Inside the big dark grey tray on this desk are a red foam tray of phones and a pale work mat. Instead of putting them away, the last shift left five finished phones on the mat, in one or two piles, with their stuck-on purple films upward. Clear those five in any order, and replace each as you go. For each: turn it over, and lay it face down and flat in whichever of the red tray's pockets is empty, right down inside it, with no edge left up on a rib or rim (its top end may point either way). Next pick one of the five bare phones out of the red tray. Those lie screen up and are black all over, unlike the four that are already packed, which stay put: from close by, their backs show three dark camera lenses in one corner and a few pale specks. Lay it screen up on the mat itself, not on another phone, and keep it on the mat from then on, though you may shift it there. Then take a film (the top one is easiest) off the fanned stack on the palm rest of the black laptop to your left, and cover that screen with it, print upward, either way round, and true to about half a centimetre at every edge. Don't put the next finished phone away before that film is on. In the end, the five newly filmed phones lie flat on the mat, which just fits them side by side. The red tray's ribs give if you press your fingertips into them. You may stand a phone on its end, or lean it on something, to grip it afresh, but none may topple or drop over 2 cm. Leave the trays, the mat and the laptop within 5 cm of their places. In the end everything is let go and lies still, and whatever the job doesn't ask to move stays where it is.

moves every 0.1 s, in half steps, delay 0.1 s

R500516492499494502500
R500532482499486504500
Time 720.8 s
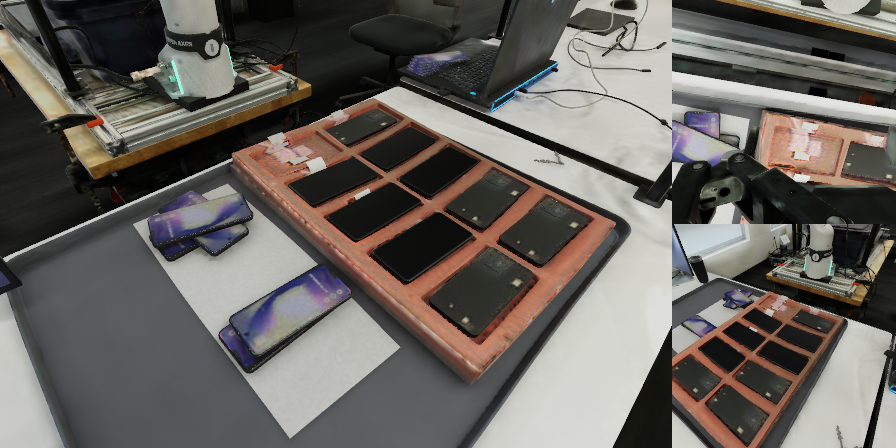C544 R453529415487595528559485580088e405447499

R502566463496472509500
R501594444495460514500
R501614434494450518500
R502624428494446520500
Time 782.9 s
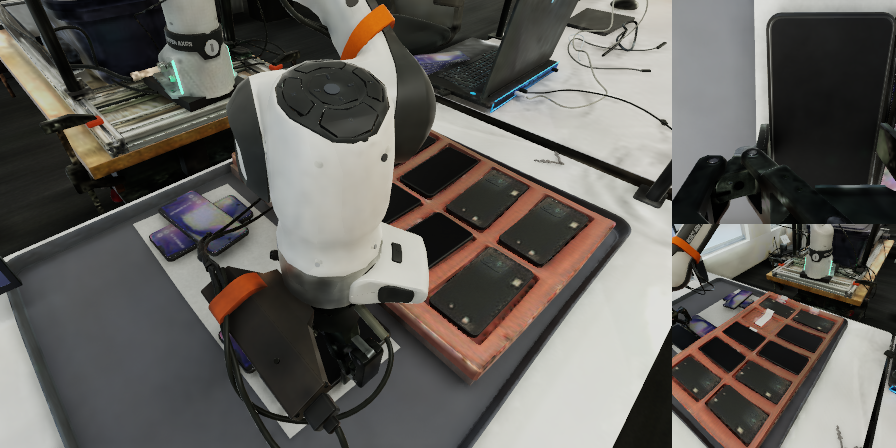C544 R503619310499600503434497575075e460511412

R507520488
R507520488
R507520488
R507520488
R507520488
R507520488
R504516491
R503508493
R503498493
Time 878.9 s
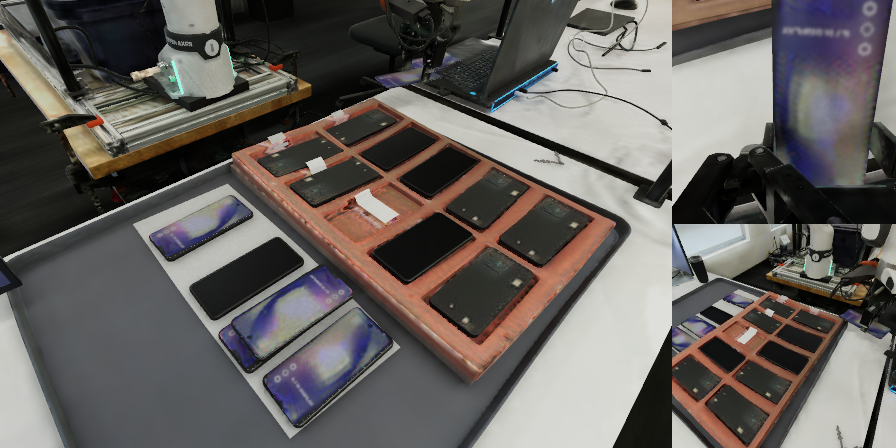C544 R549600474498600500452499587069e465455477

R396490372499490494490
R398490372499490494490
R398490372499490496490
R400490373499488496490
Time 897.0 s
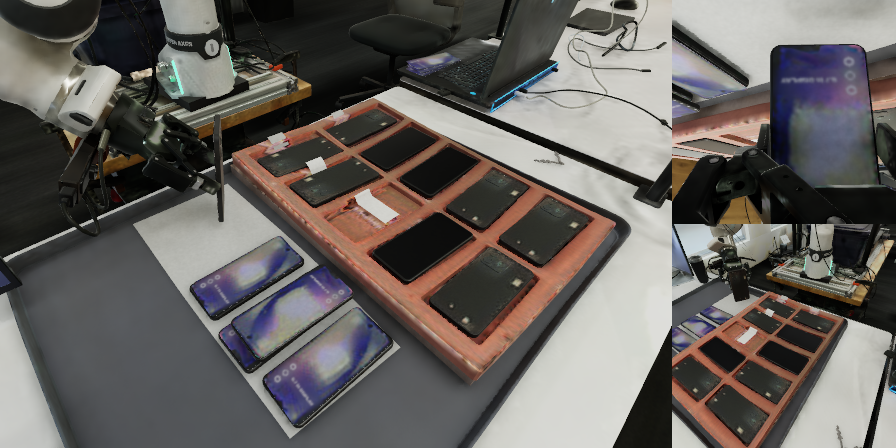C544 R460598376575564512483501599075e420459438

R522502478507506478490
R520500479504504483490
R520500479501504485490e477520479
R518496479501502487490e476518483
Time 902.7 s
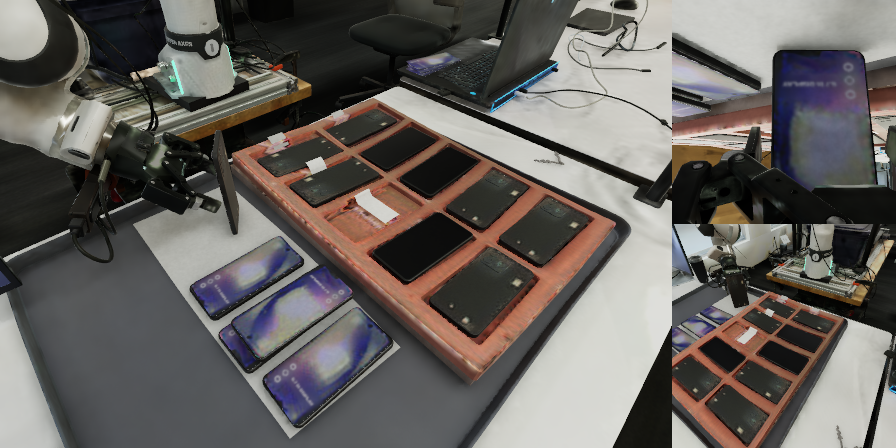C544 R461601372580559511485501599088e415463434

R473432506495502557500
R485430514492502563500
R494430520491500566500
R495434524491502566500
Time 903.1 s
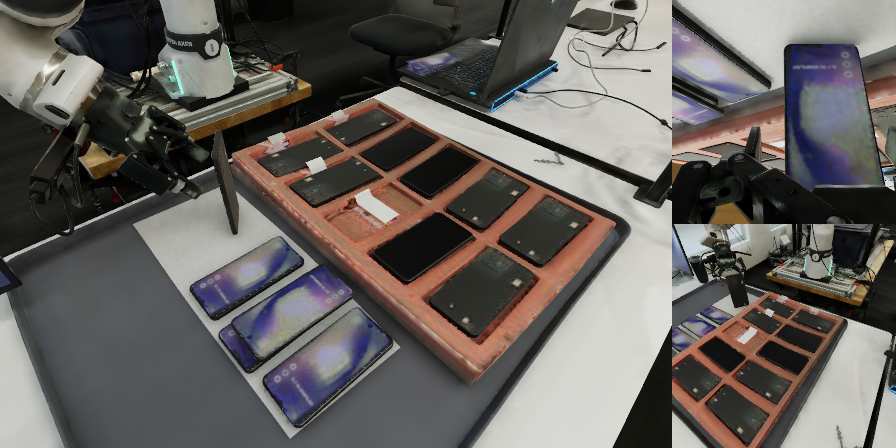C544 R457591369563577510484500599088e421455445

R493436522490502564500
R490438519488504562500
R489440515487504560500
R493442512486504561500
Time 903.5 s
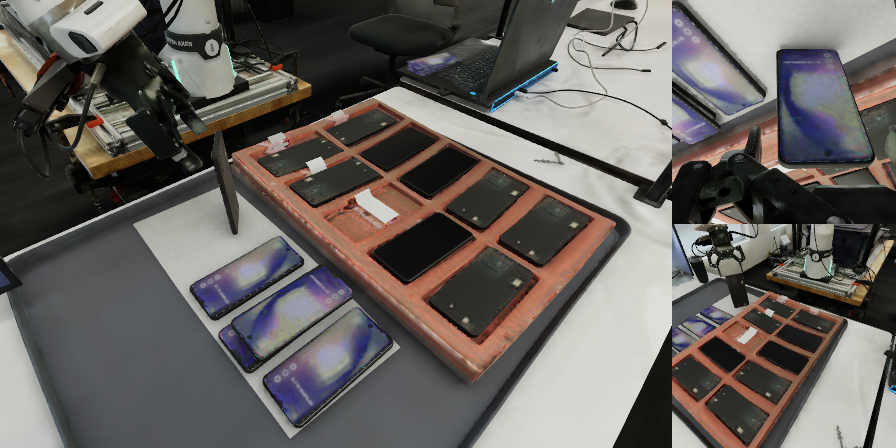C544 R457581371536593509483497599088e428448459

R509456510485504559500
R523470509483504559500
R539484509483502557500
R549494507482502556500
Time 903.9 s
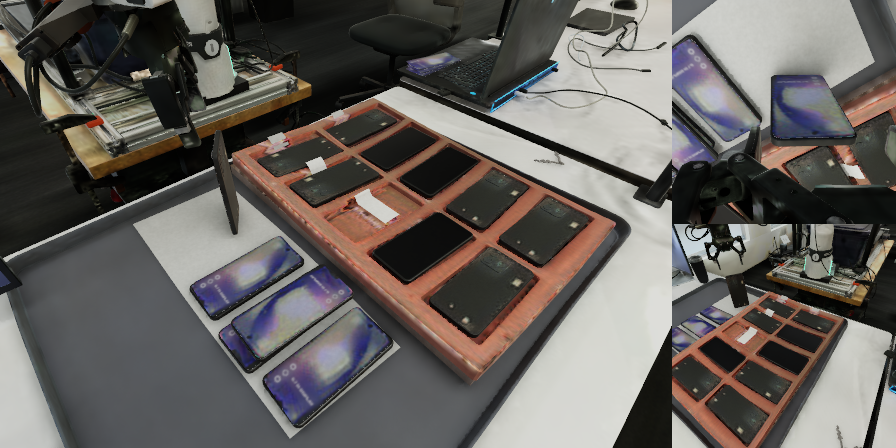C544 R458575373506600505484496599088e431446467

R555498506484502553500
R558498501484500553500
R557502497488500552500
R560506492488500552500
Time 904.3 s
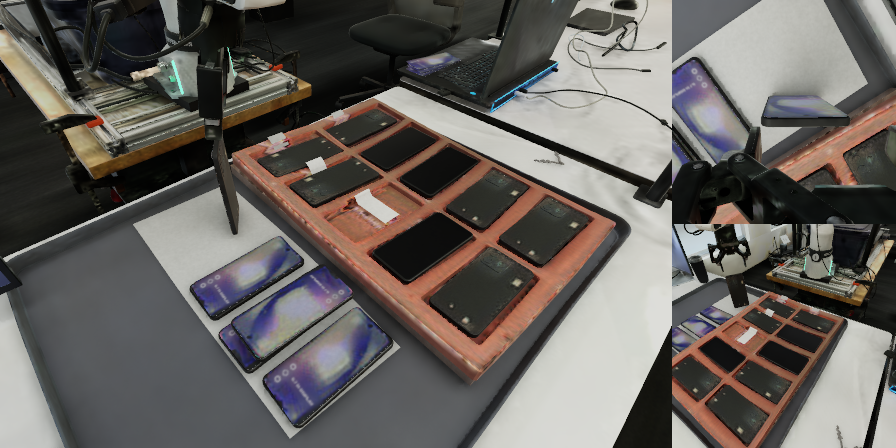C544 R463575375476597498485498599088e435447466

R551522488489500550500
R544538486489500550500
R535554484489500550500
R531562484489500550500
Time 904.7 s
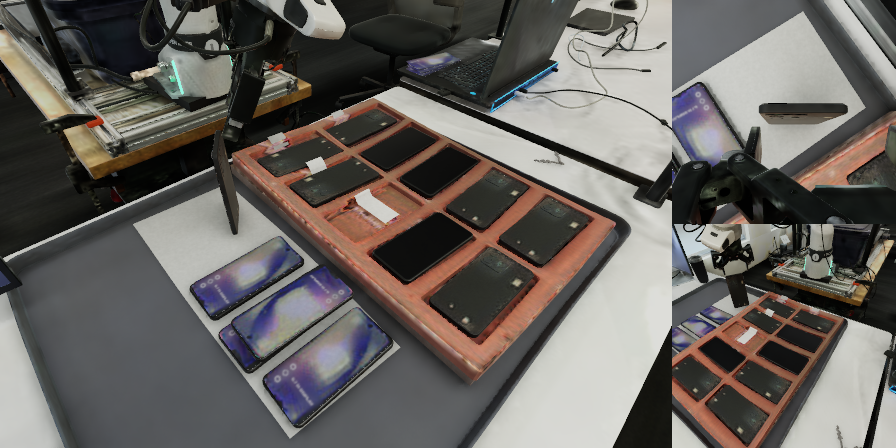C544 R466577376450586493485499599088e439450457

R533568484491500549500
R534570486491500549500
R536570485490500552500
R533570484489498550500
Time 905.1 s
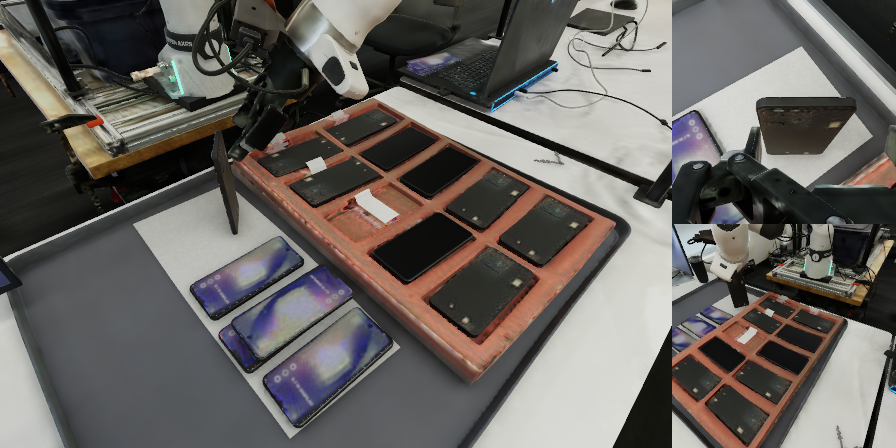C544 R465584376428568491486498599088e447459443

R534558486492498535500
R534554486493498530500
R530544487492498527500
R528538487492498527500
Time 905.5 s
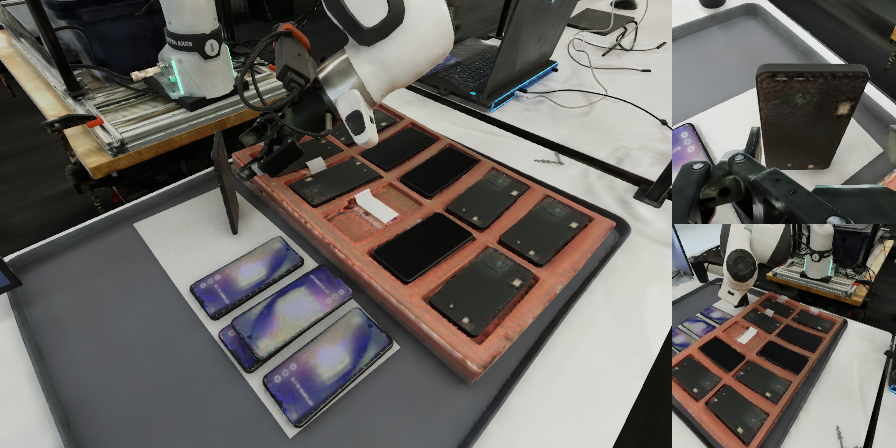C544 R466591375415552490486498599088e456470433

R529534491494498520500
R529534493494496518500
R529534493493496516500
R527534494493496516500
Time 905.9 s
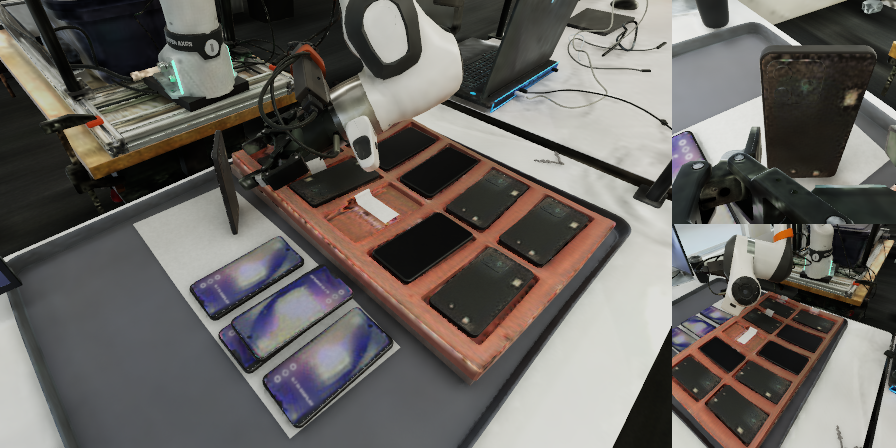C544 R466594375410542489487498599088e461477430

R528532496495496514500
R528530496494496512500
R526528496496496509500
R526524496496496507500
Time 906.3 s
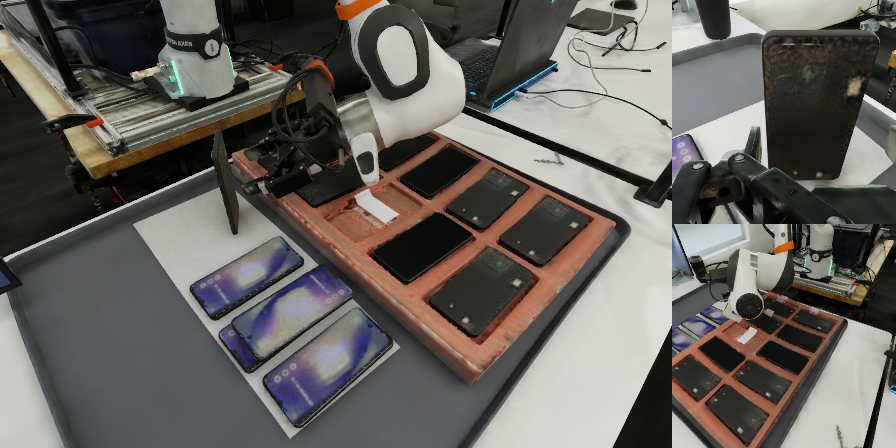C544 R467596374407535489487498599088e465482428

R524520496497496503500
R524518496
R524516498
R524514498
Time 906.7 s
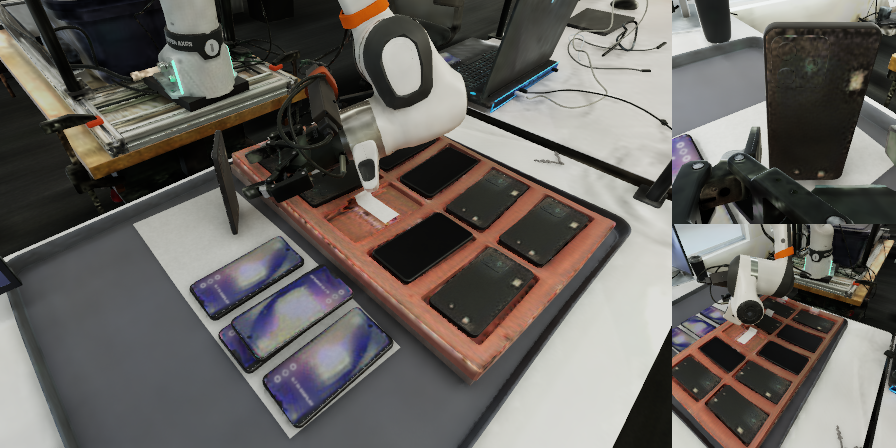C544 R467596374406534489488498599088e466484427

R522514499
R520514499
R515512501
R506508499
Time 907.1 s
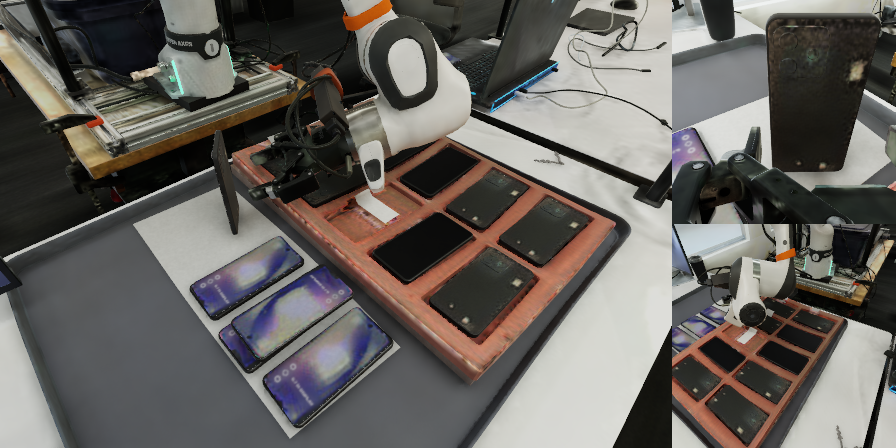C544 R469598374407534487486499599088e468485428

R501504498
hold
hold
hold
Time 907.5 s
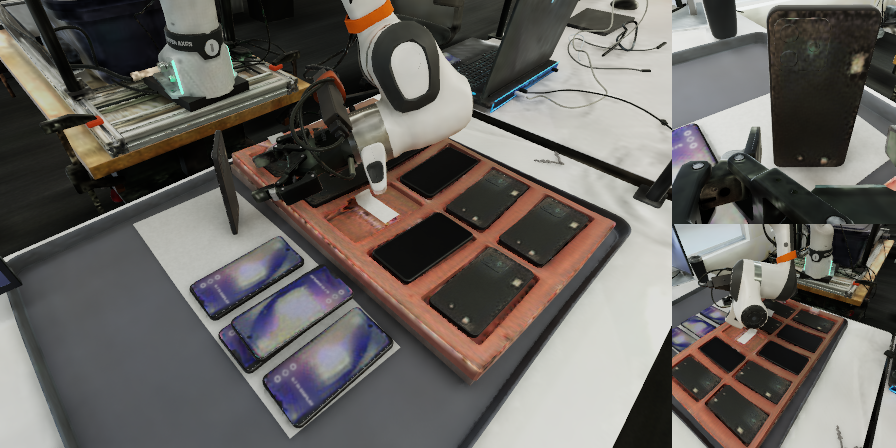C544 R470598374407533486486500599088e468486428

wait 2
R485506499
R474510496
R472510496
R467512498
R467512500
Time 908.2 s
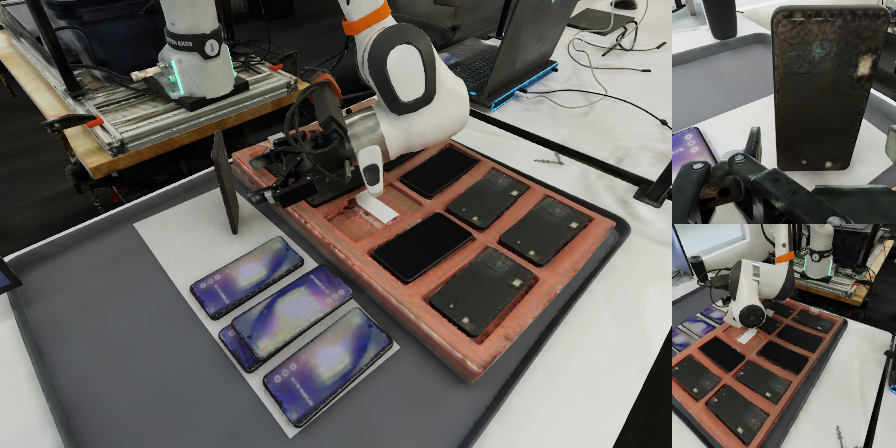C544 R467599373407533487486500599088e467486427

R469512501
R470510503
R472508503
R476506504
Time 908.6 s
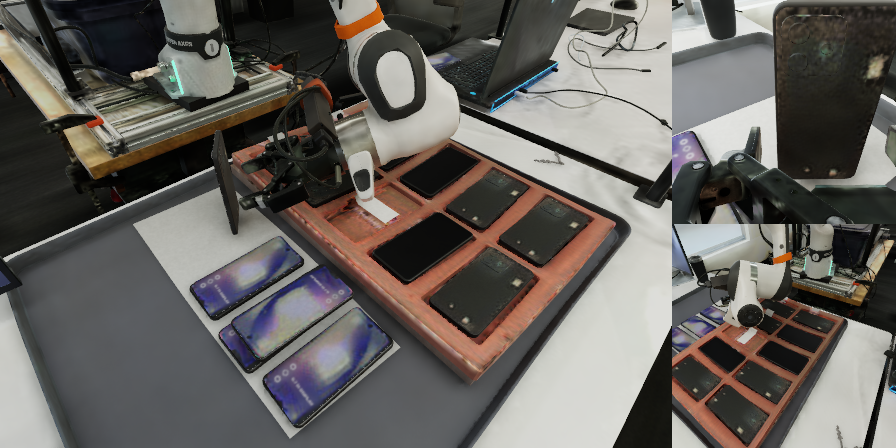C544 R464601372407533487486499599088e467486426

R476506504
R474506504
R479504505
R483502506
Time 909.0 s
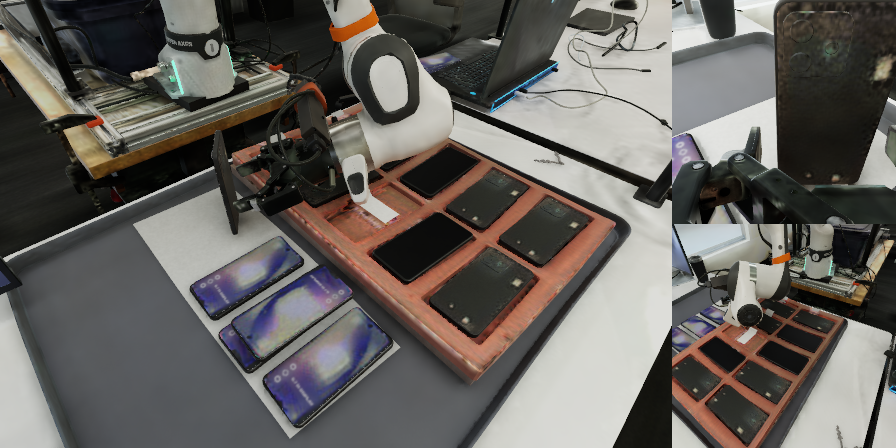C544 R462602372407533487486499599088e466486426

R487500507
R489498507
R491496506
R493494504
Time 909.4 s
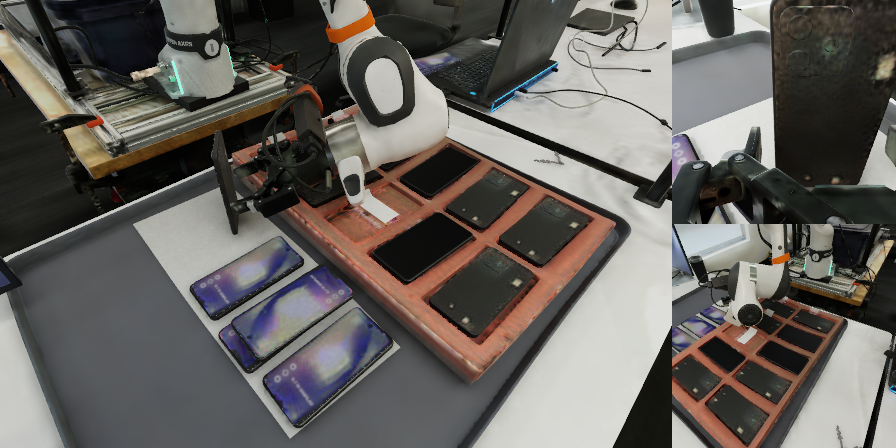C544 R461602372407533487486499599088e465486426

R497494503
R500496502
hold
hold
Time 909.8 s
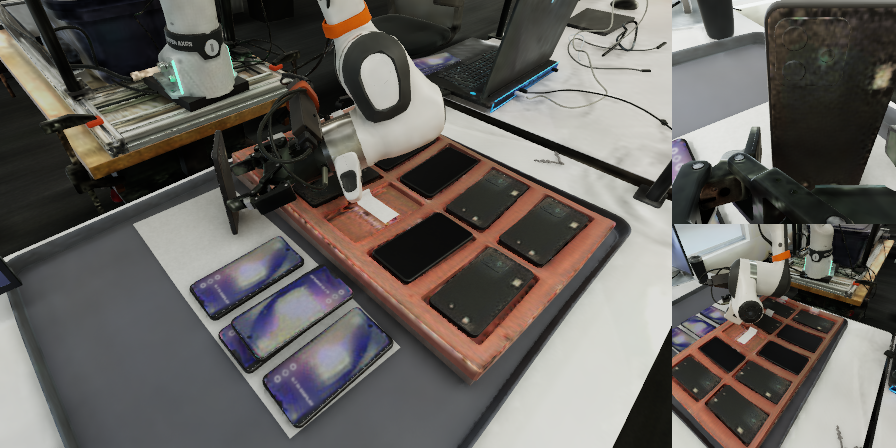C544 R460601372407534486485499599088e465484426

hold
hold
R500502498500500500460
R500502498500500500460
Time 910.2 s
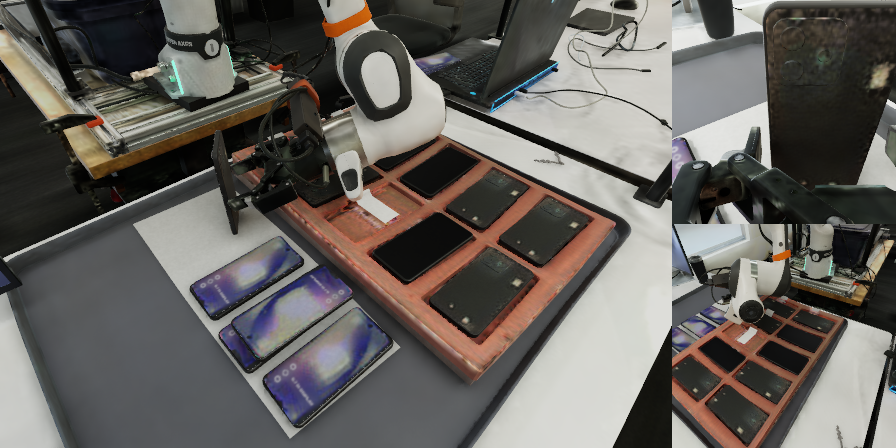C544 R461601373407534486485499599085e465484426

R500502500500500500460
R500502500500500500469
R500502500500500500469
R500502500500500500469
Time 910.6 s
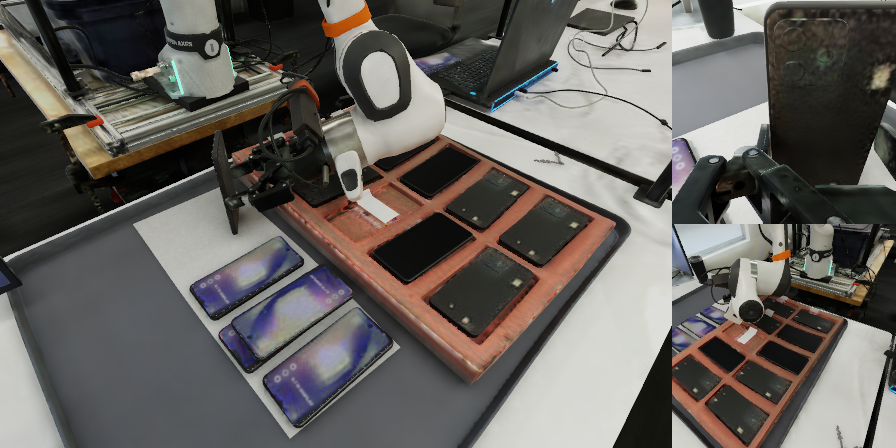C544 R461601372407534486485500599075e464483427

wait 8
R500484500
R500464500
R504422499501500498490
R508378500503498495490
R527372502510494483490
R541380509518490471490
R553422516524488462490
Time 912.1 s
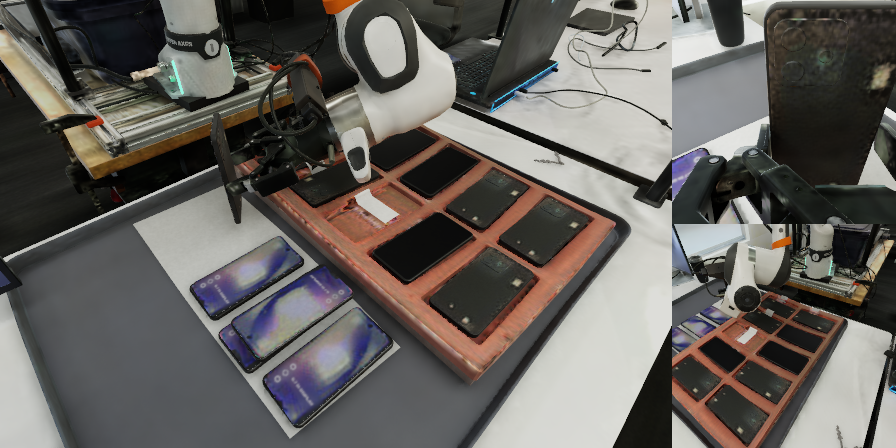C544 R467588370412544484481499598075e460474432

R558460519527486457490
R556488520529484456490
R557504517529484456490
R559508515529484456490
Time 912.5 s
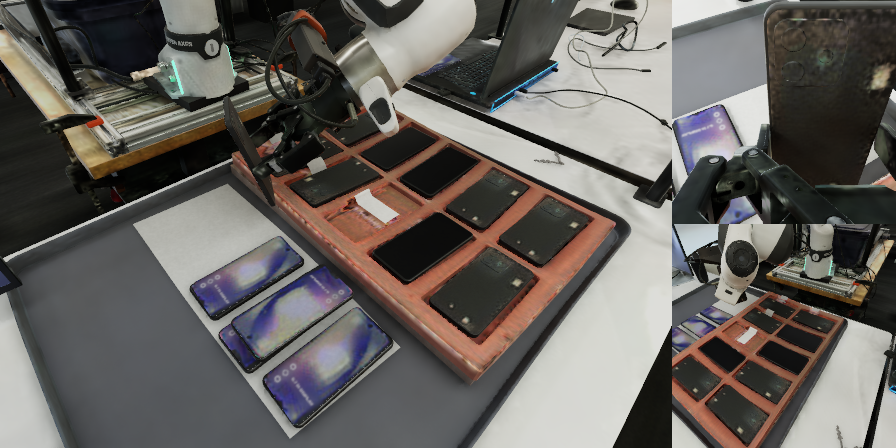C544 R476587371424562483474495596075e454466437

R560506513528484454490
R562502512528484454490
R564500512526484455490
R564498512526484455490
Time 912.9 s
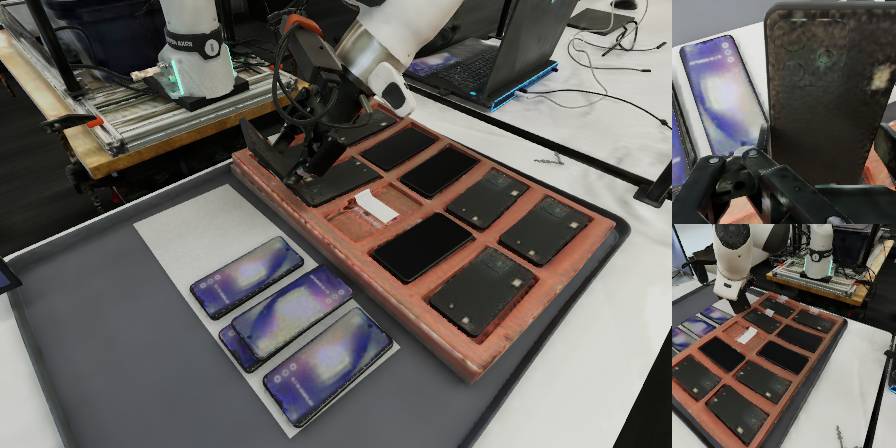C544 R487592371445582487464491593075e449463438

R566500511526482455490
R566500511526482455490
R568502509526482455490
R568502509524480453490
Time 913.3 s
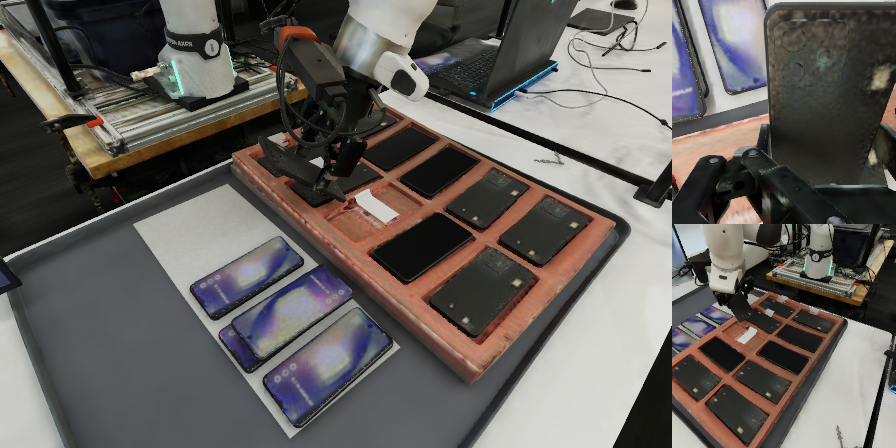C544 R496594372464593493456490589075e445462438

R569502506524480453490
R571506506524480453490
R573508505524480453490
R577512505525480451490
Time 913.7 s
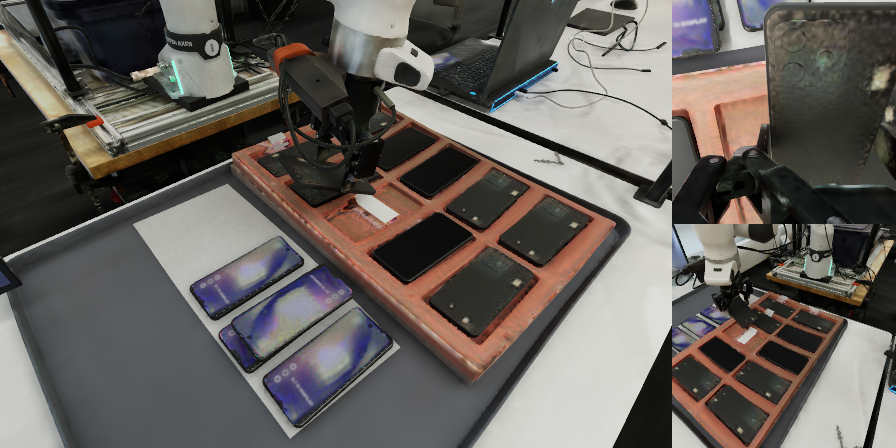C544 R506596373487599501446492584075e441462436

R579516504525480451490
R578516500525482451490
R576514499522482454490
R562508494517486465490
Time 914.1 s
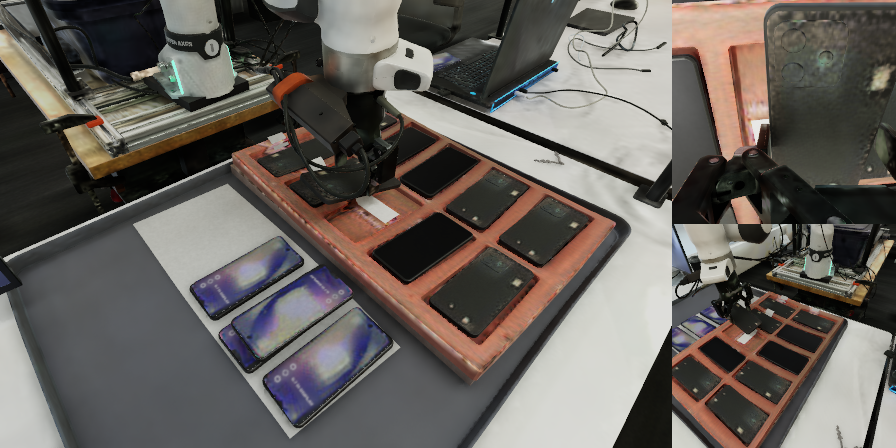C544 R515599374509599512439496579075e436466430

R551512490512490474490
R543514490510492479490
R537516493508492484490
R533514492507492486490
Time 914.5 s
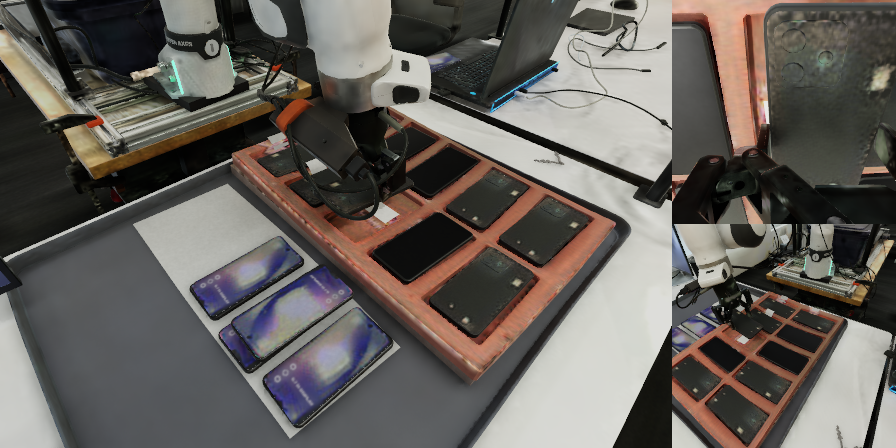C544 R519602374517597516436498577075e434470426

R529510491505494486490
R526508490506496488490
R521508491504496491490
R518510490504496493490
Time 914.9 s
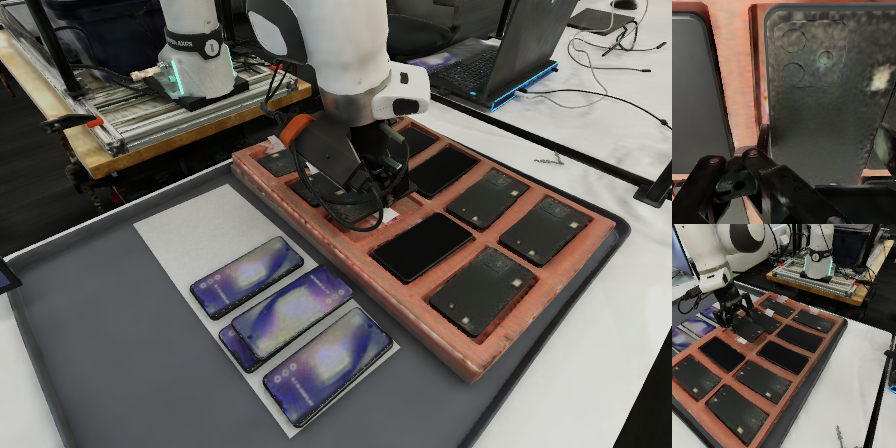C544 R521605374520596518435499576075e433473423

R516508490503496495490
R516502488503496495490
R514500489501496496490
R513496487501496496490
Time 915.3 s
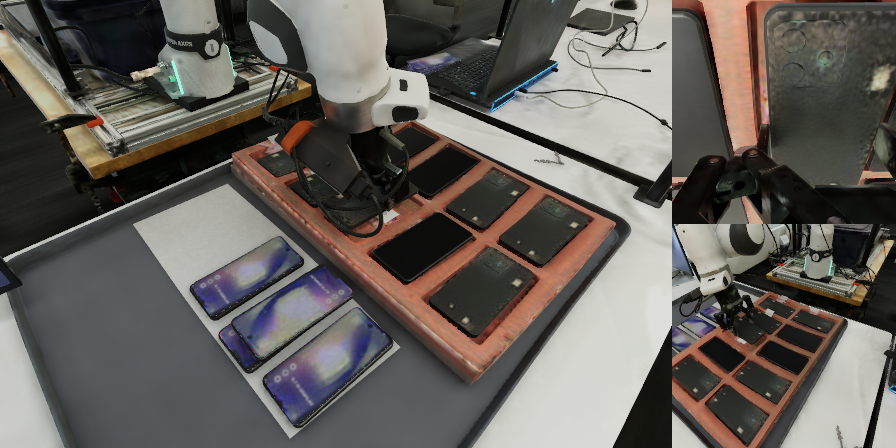C544 R521606375521596519436499576075e433474422

R511496487501496496490
R511496487501496496490
R510496489
R507500494
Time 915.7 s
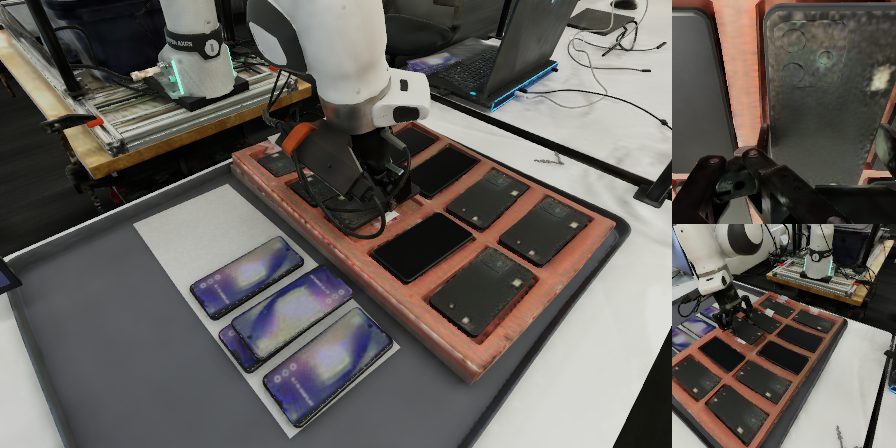C544 R522606373523595519435501576075e433474421

R506502499
R503502503
R501500504
R499498504
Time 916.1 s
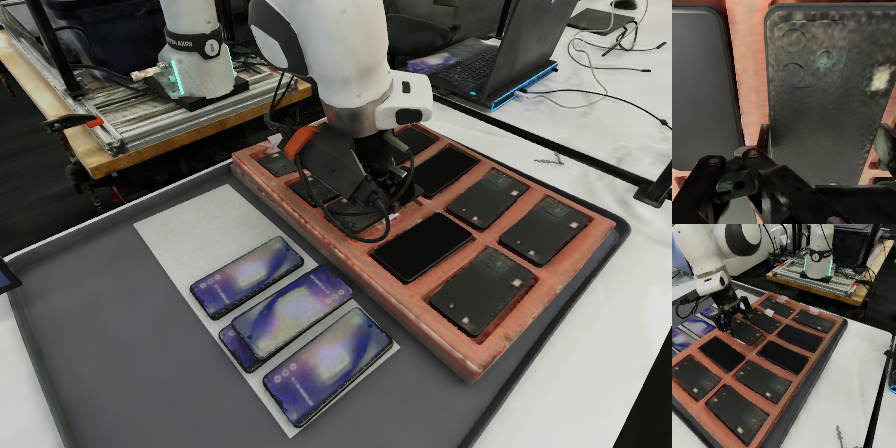C544 R524606373523595519434501575075e434475421

R497498503
R494498501
R494498501
R496498501
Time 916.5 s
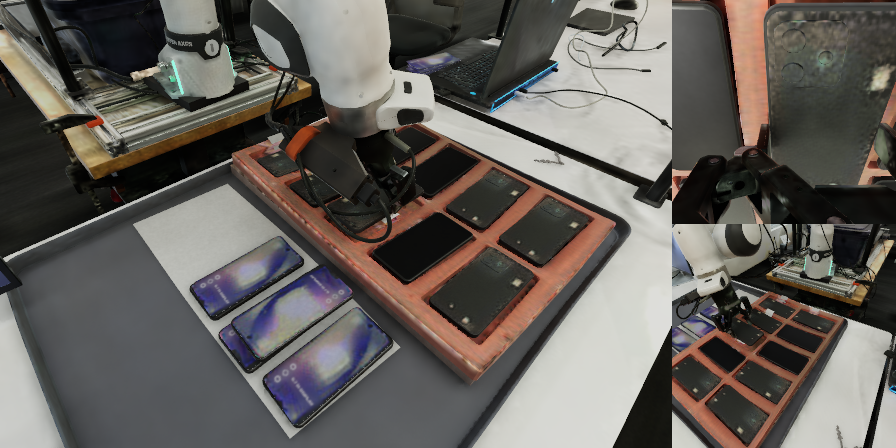C544 R523606373523595520434500575075e434475421

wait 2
R501506504499500502490
R503512505
R506514507
R505516505
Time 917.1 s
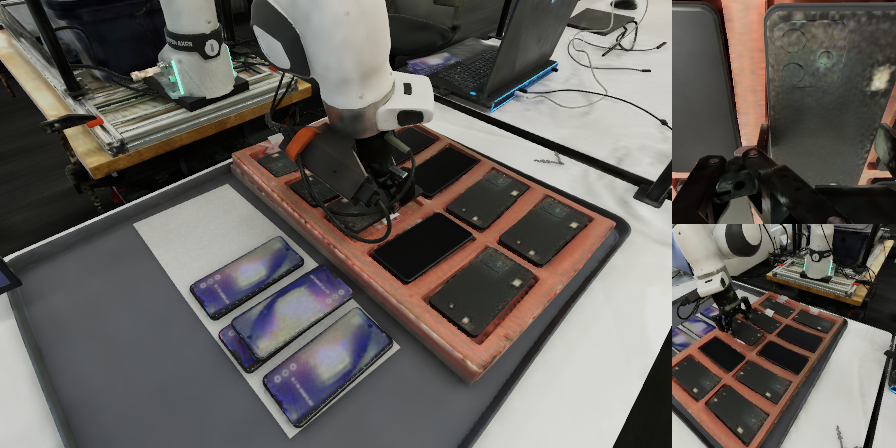C544 R523607374522595520434499575075e435475421

R505518503497500503490
R504520501
R506520499
R505522497
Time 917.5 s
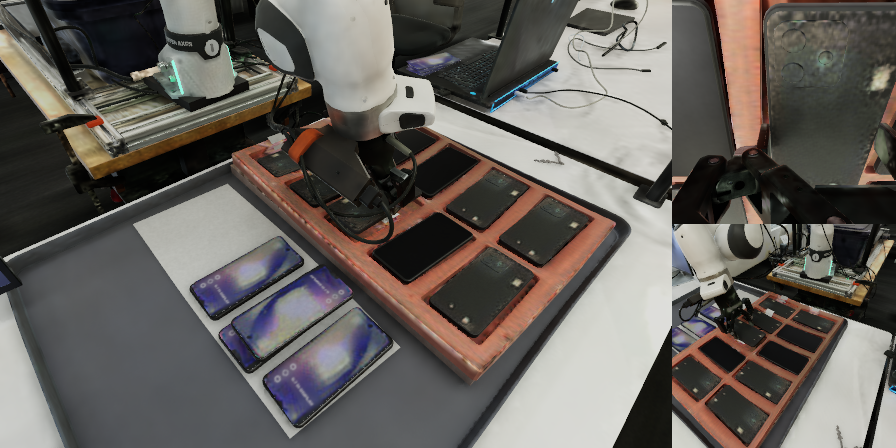C544 R523608375520596520433498574075e436475421

R507522494
R506520492
R508516492
R508512492495502497490
